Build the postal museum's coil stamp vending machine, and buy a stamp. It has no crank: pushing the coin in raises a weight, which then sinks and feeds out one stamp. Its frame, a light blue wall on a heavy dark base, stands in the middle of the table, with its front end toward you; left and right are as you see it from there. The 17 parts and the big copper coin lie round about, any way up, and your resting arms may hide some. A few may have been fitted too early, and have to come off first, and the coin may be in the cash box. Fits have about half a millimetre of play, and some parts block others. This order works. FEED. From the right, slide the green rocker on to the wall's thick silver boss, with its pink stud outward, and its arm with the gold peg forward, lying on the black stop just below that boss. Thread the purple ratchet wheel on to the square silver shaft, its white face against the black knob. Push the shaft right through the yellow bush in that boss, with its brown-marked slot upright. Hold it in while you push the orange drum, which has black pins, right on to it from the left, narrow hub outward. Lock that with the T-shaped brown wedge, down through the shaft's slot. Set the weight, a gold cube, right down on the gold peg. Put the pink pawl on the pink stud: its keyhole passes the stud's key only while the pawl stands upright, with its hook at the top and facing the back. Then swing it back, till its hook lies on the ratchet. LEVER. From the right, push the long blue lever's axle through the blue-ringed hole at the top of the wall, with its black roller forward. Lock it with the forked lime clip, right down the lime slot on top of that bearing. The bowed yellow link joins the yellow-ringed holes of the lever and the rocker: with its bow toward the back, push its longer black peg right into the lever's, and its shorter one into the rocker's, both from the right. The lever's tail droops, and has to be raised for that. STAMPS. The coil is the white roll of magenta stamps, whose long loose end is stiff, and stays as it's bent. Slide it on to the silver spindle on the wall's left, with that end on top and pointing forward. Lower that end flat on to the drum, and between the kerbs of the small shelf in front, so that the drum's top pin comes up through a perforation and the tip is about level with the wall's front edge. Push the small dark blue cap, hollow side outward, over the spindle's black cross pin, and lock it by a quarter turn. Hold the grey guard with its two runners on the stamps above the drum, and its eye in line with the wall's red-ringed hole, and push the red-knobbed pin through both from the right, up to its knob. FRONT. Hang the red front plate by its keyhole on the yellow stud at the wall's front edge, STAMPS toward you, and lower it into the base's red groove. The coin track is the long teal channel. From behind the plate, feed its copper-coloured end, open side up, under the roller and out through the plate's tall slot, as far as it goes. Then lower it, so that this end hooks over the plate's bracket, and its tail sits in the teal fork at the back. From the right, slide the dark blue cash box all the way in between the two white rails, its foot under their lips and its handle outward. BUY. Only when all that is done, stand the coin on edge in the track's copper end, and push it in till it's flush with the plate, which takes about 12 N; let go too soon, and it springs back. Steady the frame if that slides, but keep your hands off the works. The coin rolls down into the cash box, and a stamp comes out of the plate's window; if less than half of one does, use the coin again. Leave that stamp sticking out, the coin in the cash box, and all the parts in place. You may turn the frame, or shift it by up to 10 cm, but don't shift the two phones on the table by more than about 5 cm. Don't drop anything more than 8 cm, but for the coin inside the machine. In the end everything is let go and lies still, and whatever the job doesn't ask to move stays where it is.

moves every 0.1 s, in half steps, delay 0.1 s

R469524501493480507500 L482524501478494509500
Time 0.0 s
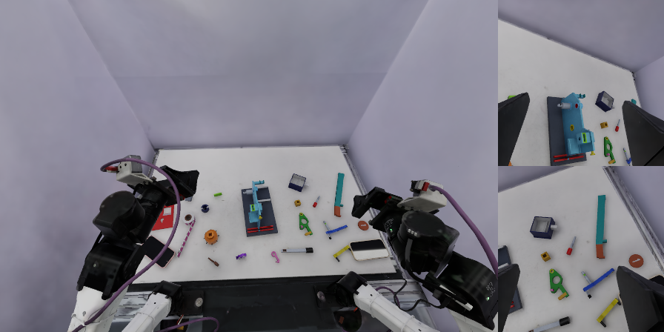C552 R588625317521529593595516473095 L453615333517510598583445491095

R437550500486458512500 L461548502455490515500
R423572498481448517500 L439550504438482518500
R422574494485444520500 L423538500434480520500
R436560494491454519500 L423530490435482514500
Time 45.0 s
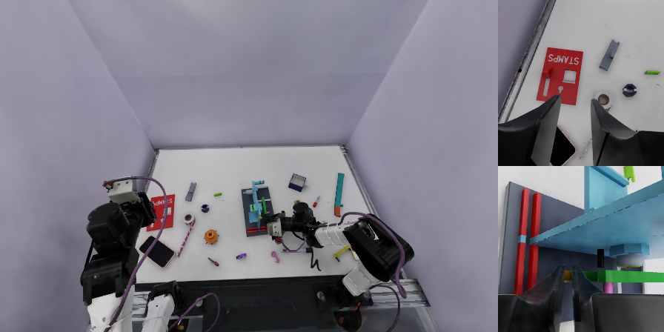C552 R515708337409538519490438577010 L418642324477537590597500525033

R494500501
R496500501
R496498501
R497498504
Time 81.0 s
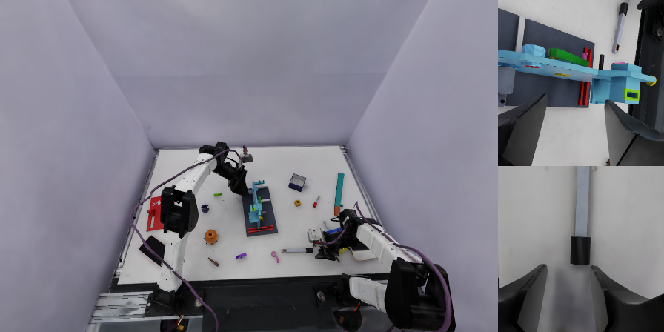C552 R565713306432573496497503600044 L500683358584548477515438423060

R484518512
R485516516
R487514518506504503500
R487512518506504503500
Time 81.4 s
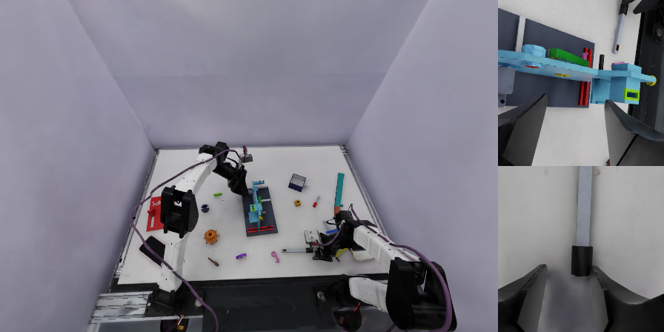C552 R563716305433574495497504600044 L500683358584548477515438423060

R485512518506504503500
R483512518506502503500
R483512518506502503500
R489506518506504503500
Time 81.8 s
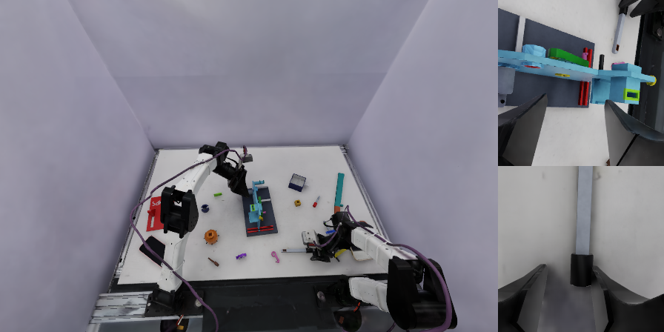C552 R561718305433574495497504600044 L500683358584548477515438423060

R493502517506504503500
R496502514504504503500
R496502512
R496502512
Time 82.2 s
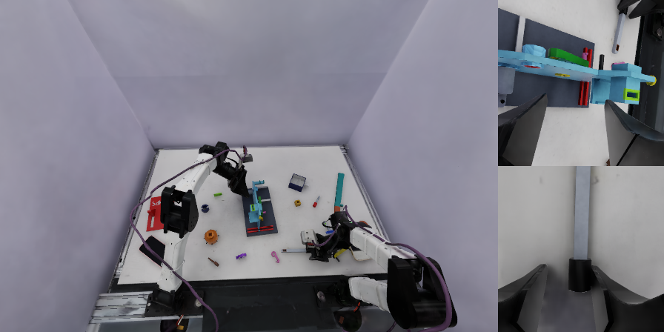C552 R560718305432574495498504600044 L500683358584548477515438423060

R496502512506502503500
R498502510
R499502508
R501502506
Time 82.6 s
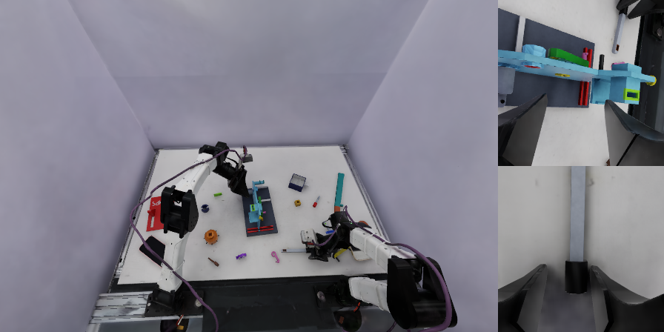C552 R560718306432573497498503600044 L500683358584548477515438423060

R501502504
hold
R502502500500500500466
R502502500500500500466
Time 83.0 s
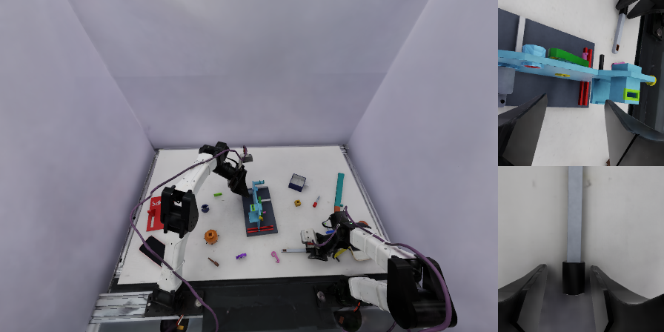C552 R560718307431572498498501600039 L500683358584548477515438423060

R502502498498500500475
R503500496496500497491
R501500494498498498491
R501500496498500498491
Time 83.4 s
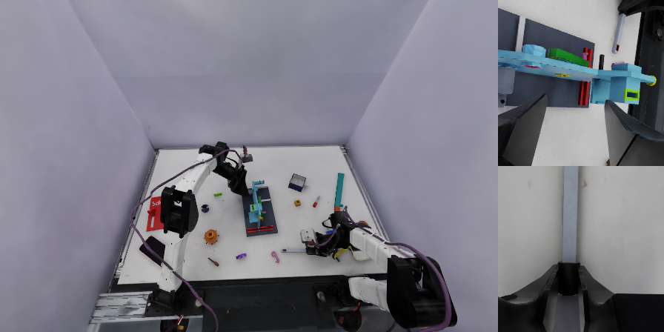C552 R560718308431572499498500600020 L500683358584548477515438423060

R503500496
R503502496
R503500496
R503502496
R503500496
R503500496
R503500496
R503500496
R503502496 L485478520512498498495
R503502496 L471458540523498498495
R503502496 L456430562539494498490
R503500496 L441418576547492499493
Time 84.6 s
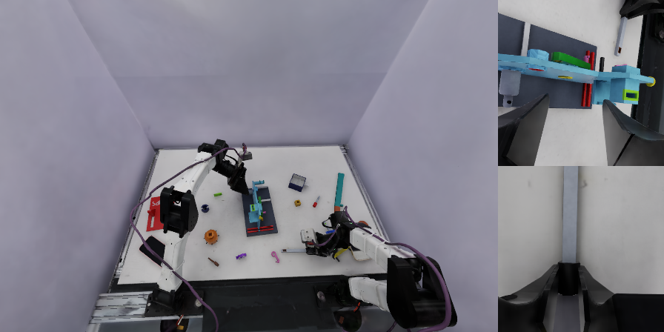C552 R560718308431572499498500600020 L499679361585548481514443419055

R503500496 L443434554540492515490
R503502496 L454446531534492528494
R503500496 L485480477516494549490
R503500496 L510506437502492563493
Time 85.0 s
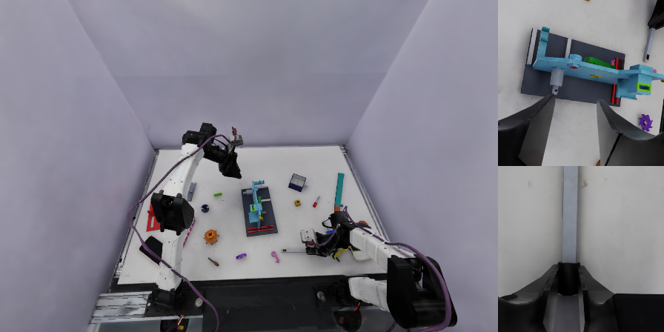C552 R560718308431572499498500600020 L492666372584554498521464409044

R503500496 L532522388494494578490
R503500496 L542512355493492584494
R503500496 L523504342500490587495
R503500496 L501510342506484588500
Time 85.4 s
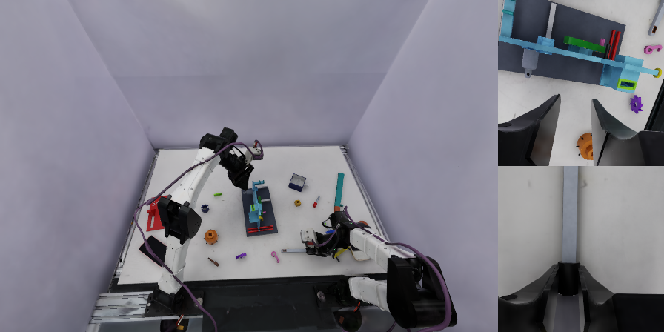C552 R560718308431572499498500600020 L500671355561579493529469409033

R503502496 L474522348514482587500
R503500496 L456530355523480587500
R503500496 L449538364530488576500
R503500496 L449540374536496565500
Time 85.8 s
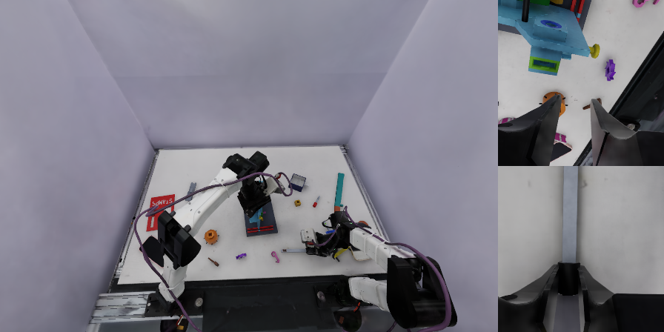C552 R560718308431572499498500600020 L502676327524597494537485408032

R503502496 L458558398526504541500
R503500496 L471574418517508523500
R503500496 L473592443506506511500
R503500496 L472602457503504509500
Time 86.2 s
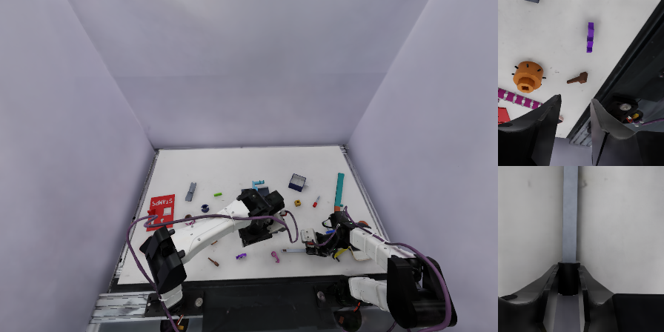C552 R560718308431572499498500600020 L496686306500600497531498405032

R503500496 L474592472501502506500
R503500496 L477578480503502505500
R503500496 L488544496508500499500
R503502496 L496520501509500497500
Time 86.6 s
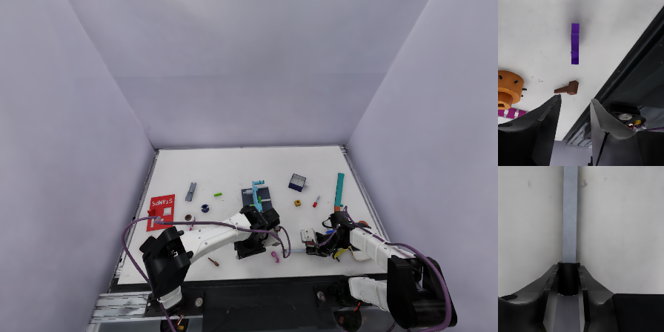C552 R560718308431572499499501600020 L490701301493600493530496405032

L501504506509500497500
L497498504508500499500
L494498501506500501500
L492496501506500501500
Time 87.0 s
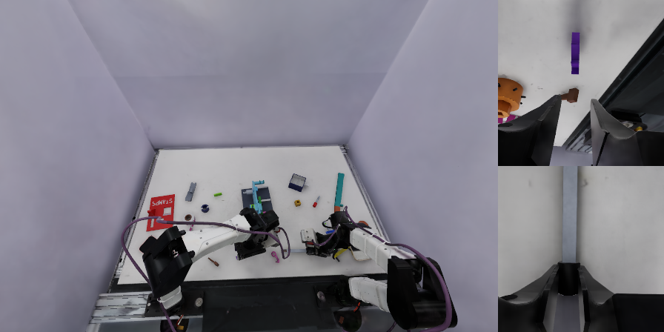C552 R560718308431573499499501600020 L491703301495600495530496405032

L492496501506500501500
L492496499
L496496501
hold
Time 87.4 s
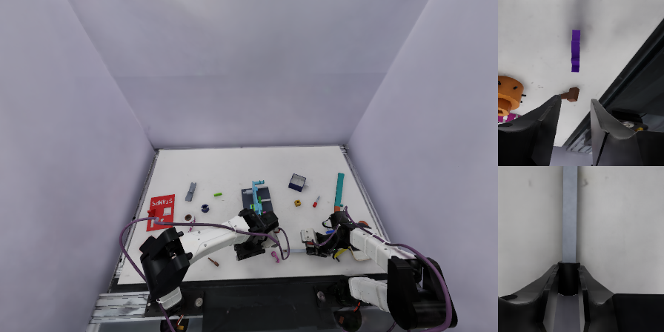C552 R560718308431573499499501600020 L491702301495600496530498405032

hold
hold
hold
hold
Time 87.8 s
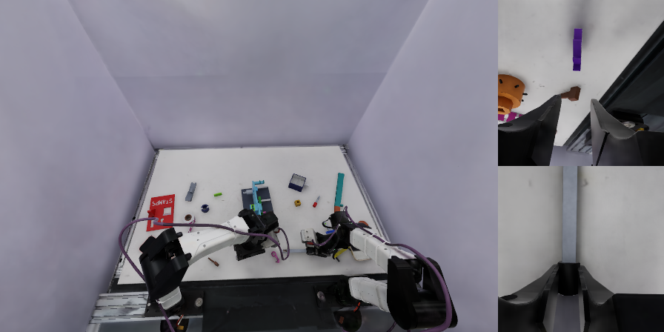C552 R560718307431573499499501600020 L490702301495600497530499405032

L502522502500500498500
L501540506
L501550508503498496500
L504538511
L506536511
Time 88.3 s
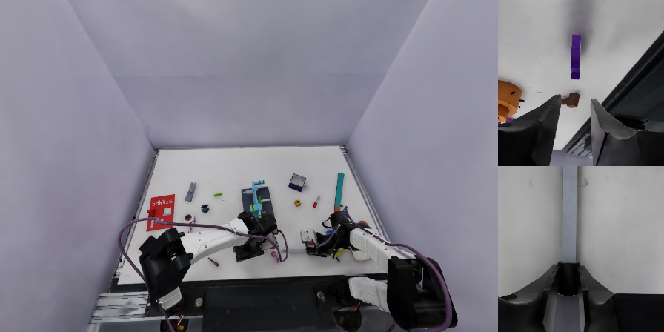C552 R560718307431573499499501600020 L489706301495600497530499405032

L507532509
L501536506
L499534506
L495532503497500506500
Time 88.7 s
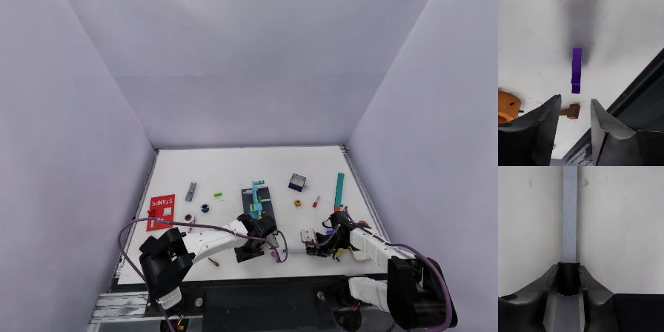C552 R560718307431573499499501600020 L490710301498600499530500405032

L495532503497500506500
L492534501497500508500
L490534498495500507500
L492528501497500506500
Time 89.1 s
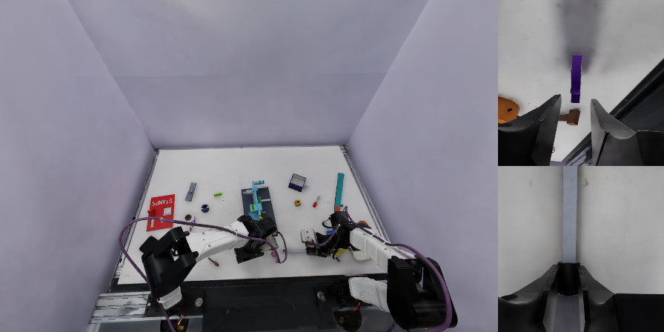C552 R560718307431573499499501600020 L490712301497600499530500405032

L494522501
L494516501
L496514501
L494514501
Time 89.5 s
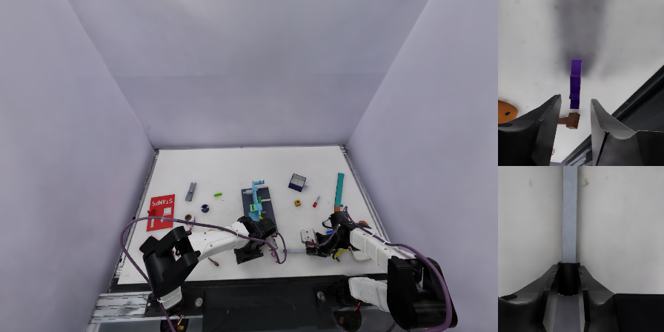C552 R560718307431573499499501600020 L490714301496600499530500405032

L494514501
L494512501
L496510501
L498504502
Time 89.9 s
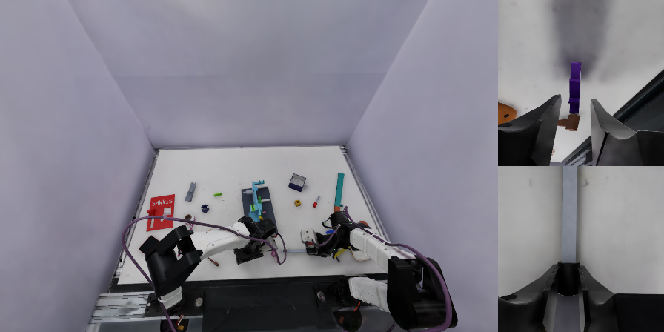C552 R560718307431573499499501600020 L490715301495600498530500405032

hold
hold
L498498502500500500468
L500498502500500500468
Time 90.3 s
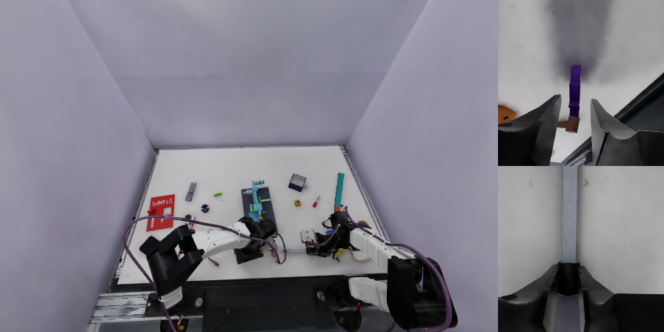C552 R560718307431573499499501600020 L490716301495600498530500405027

L500498502500500500480
L500498500500500500493
L500498500500500500493
L500498500500500500493
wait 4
R499486494496500501490 L493474495497500504493
R498470488492500501490 L484450487495502507493
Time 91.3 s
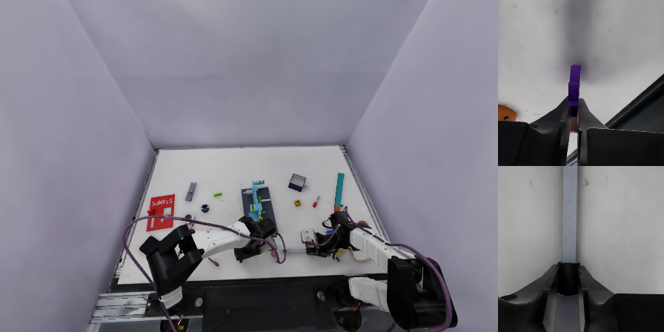C552 R560718307431573499499501600020 L489716301495600498530500405008

R498446488488506502490 L487428494497498504493
R494422499489510502490 L493410505503496494493
R473382532489524508490 L485402508506490489493
R455356552486536512490 L471398505506484485493
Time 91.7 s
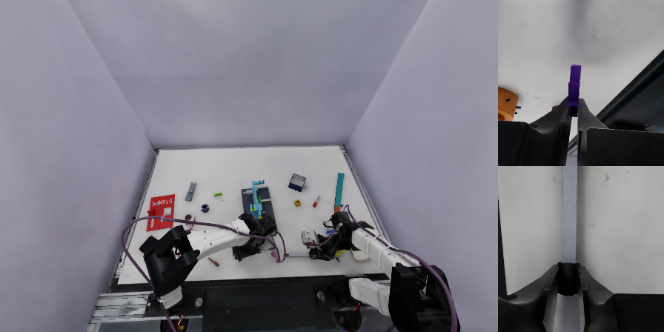C552 R561714303434575494500508600020 L488709301493600497531499405008

R433332554479544517490 L450390498507476481493
R421320548474548522490 L434382495507472479493
R409314536469552527490 L420380483510466475493
R402308529469556531490 L410386469508462473493
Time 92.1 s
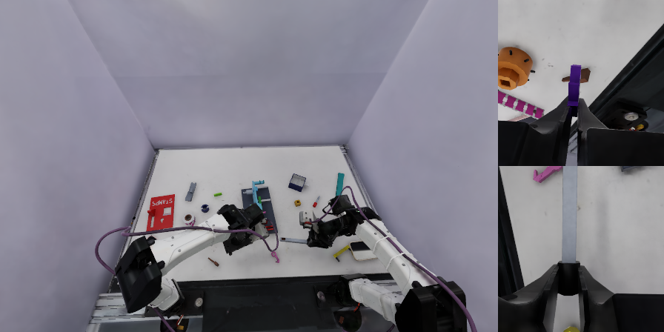C552 R555693311433575499515515598020 L480693304502600503541502409008

R390306527467562539490 L399394445511458469493
R381300532470568546490 L388404427511454467493
R370298542473572556490 L394422418514454462493
R361294559477576565490 L408434418519454458493
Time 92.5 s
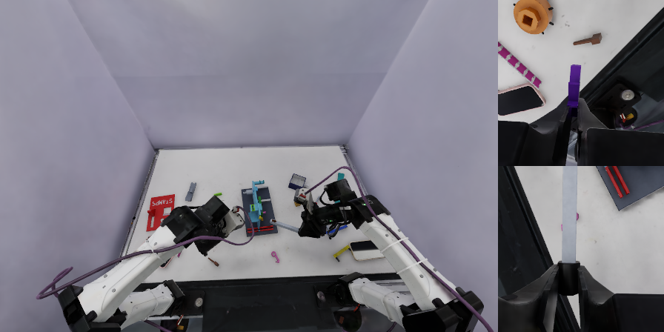C552 R541670313428569507538532587020 L464675300517597518561504421008

R356294566480574576490 L443448438523462455493
R355290570480572584490 L474456457526470453493
R365294557482560588490 L514440502539482447493
R377292545483550591490 L540422541550490443493
